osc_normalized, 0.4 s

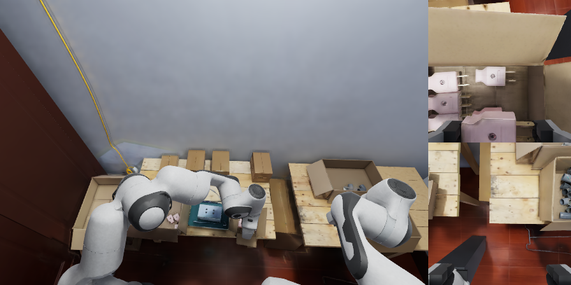R 259 -535 331, 0 2 -100, 3 -100 -2, 78. L 336 -190 82, -8 3 -100, -98 15 8, 58. Camera -41 -50 1140, 63 3 -77, 5 -100 0

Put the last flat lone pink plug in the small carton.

[0.000, 0.000, 0.000, 0.000, 0.000, 0.000, -1.00, -0.018, -0.002, -0.118, -0.001, 0.020, -0.005, -0.35]
